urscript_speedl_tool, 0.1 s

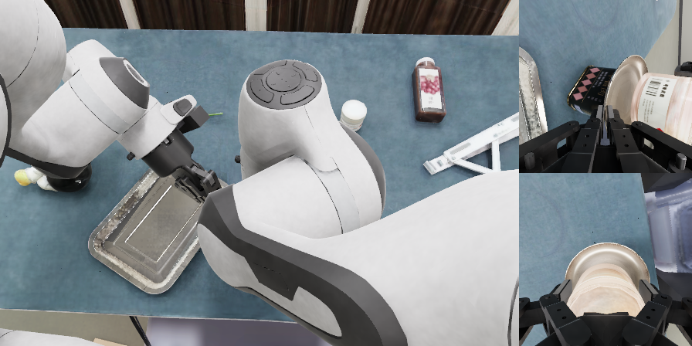R 20 641 273, 0 100 1, -28 1 -96, 78. L -68 694 322, 62 63 -46, 52 -77 -36, 4. Camera 811, 0 87 49, 100 0 0

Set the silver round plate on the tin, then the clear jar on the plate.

speedl(in_tool([-0.002, 0.001, 0.047, 0.00, 0.00, 0.00]), a=5) # right
rq_move(141) # right
speedl(in_tool([0.000, 0.000, 0.000, 0.00, 0.00, 0.00]), a=5) # left
rq_move(255) # left
